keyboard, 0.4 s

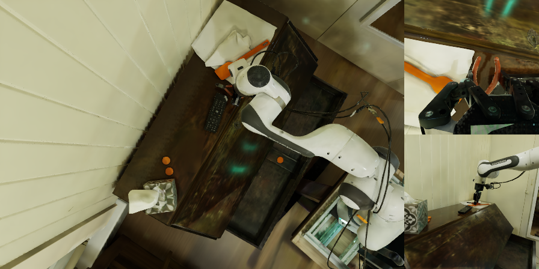R 136 1363 238, -10 99 5, -31 1 -95, 50. Camera 1672, 0 100 5, 100 0 0

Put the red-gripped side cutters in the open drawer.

> x41
